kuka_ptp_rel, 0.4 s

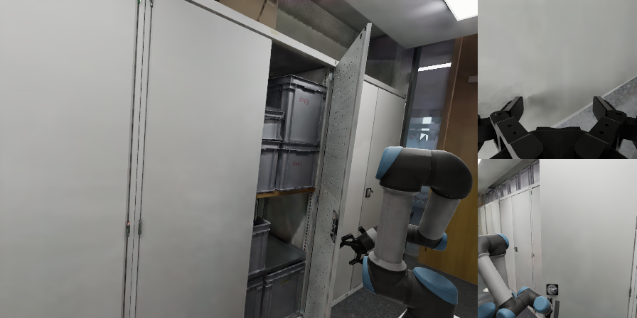R joints -249 -96 145 -123 -48 -22, 373 -137 107, 56 42 -71, -57 -43 -70, 85. Camera -177 979 644, 80 -59 -9, -59 -81 9

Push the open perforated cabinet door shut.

PTP_REL {A1 4.71, A2 1.18, A3 0.38, A4 -6.36, A5 0.34, A6 7.35}
